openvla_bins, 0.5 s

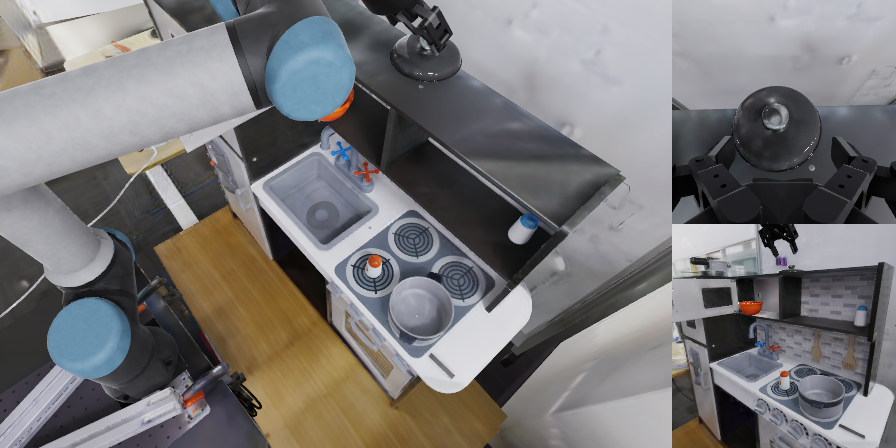R 121 -286 587, 48 9 88, 62 67 -41, 85. Camera 1313, 0 -52 -85

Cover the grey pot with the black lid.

142 116 144 128 128 128 195
